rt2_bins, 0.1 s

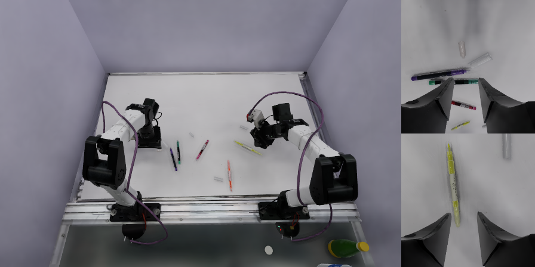R 292 -223 74, 33 45 -83, 81 -58 0, 38. L 284 227 70, 0 8 -100, 99 11 1, 37. Camera -167 45 951, 49 -1 -87, -1 -100 0

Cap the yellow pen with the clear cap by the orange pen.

0 128 128 128 128 128 128 147 129 128 128 128 127 128 147
